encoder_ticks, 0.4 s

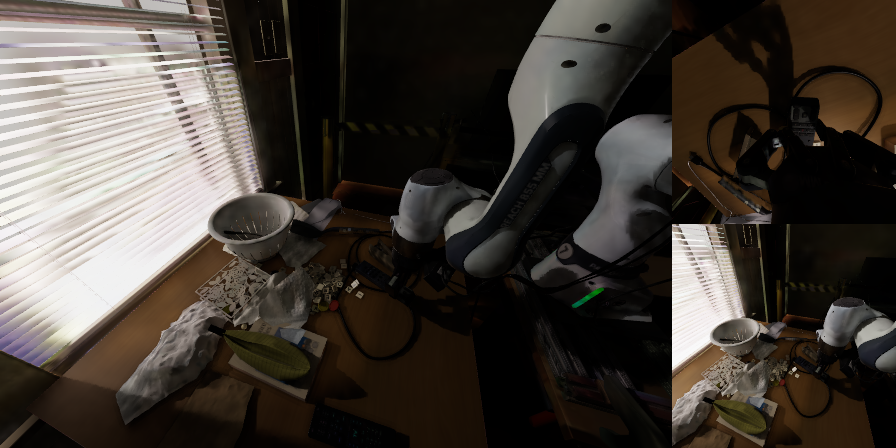R joints 23 22 -7 -150 16 172 28, 401 89 65, 0 0 -100, 46 89 0, 45. Camera 476 481 596, 20 -74 -64, -97 -26 1
2310,2302,1966,336,2232,4008,2372,45

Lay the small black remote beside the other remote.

2494,2338,1958,433,2159,3944,2446,4
